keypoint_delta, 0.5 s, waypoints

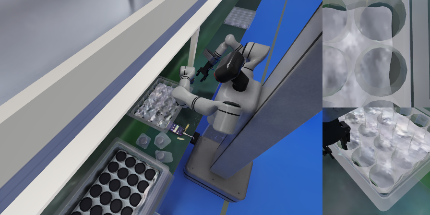R 296 876 929, -47 87 -18, -35 0 94, 63. L 143 960 723, 0 100 0, 87 0 -50, 35. Camera 1006, 0 81 59, 100 0 0

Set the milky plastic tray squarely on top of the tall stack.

R500500500501501496498500504 L501509501470500518531500482
